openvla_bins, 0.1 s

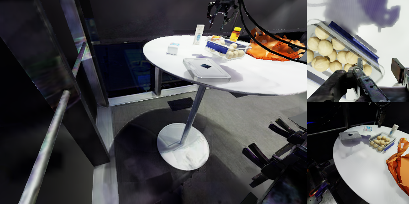R 323 -386 629, -3 69 72, -88 -36 31, 50. Camera 226, 4 -77 -64

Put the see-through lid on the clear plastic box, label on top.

121 132 123 132 122 122 144
